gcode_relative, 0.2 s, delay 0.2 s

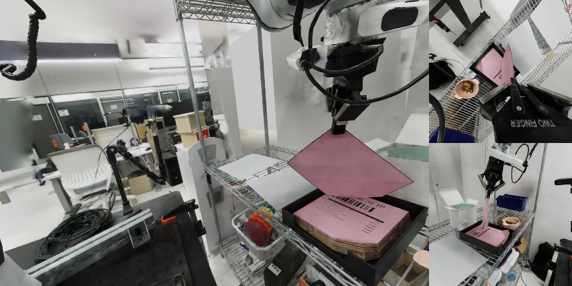R 682 -52 251, 15 19 -97, 63 74 24, 2. Camera 308 -266 342, 32 92 -23, 92 -36 -16

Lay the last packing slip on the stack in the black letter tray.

G91 G1 X-11.3 Y-13.5 Z-21.0 A0.0 B0.0 C0.0 S0.3
